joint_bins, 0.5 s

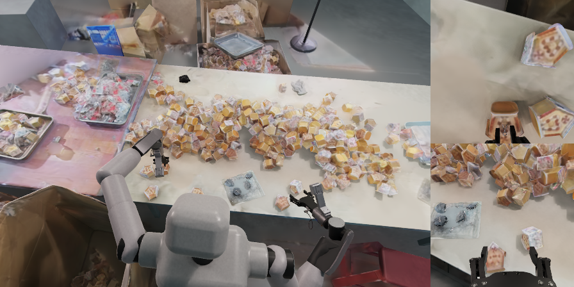R joints -23 25 48 -110 1 35 69, 361 -424 178, 74 32 -58, 39 -92 -1, 70. L joints -85 34 118 -50 21 -53 -46, 512 312 59, -1 1 -100, -27 96 1, 17. Camera -116 -28 1276, 56 3 -83, 9 -100 2

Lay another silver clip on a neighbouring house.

128 128 128 128 128 128 128 255 116 130 127 99 94 152 95 62
